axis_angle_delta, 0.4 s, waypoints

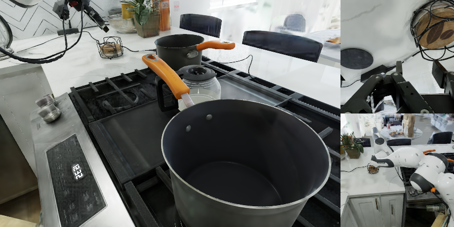R 816 -91 152, 46 -30 -83, 66 75 10, 44. Camera -58 -641 333, 80 25 -54, 26 -96 -5

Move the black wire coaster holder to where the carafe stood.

position: 1.5 0.3 -1.9; rotation: -0.49 0.49 -0.72 1.3; gripper: 4.4
